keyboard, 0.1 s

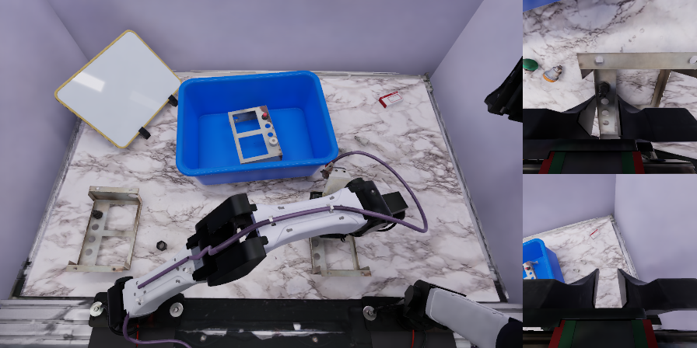R 441 383 355, 26 49 83, 95 1 -30, 40. L 143 688 217, -20 88 43, 98 21 2, 37. Camera 715, 1 89 47, 100 -1 0

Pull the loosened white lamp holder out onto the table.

L> a1 x37
